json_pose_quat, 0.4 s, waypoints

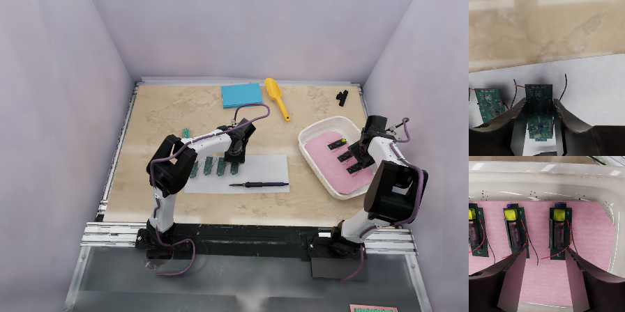R 332 -422 73, 30 -38 -87, -86 -50 -8, 47. L 327 64 26, 34 -2 -94, -6 -100 0, 28. Camera -163 24 977, 47 4 -88, 5 -100 -2
{"right": {"position": [0.332, -0.422, 0.073], "rotation": [0.089, 0.833, -0.494, 0.235], "gripper": 0.047}, "left": {"position": [0.327, 0.064, 0.026], "rotation": [0.005, 0.985, -0.031, 0.171], "gripper": 0.028}}

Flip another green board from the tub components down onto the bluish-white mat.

{"right": {"position": [0.325, -0.422, 0.061], "rotation": [0.090, 0.839, -0.491, 0.216], "gripper": 0.048}, "left": {"position": [0.326, 0.064, 0.026], "gripper": 0.010}}
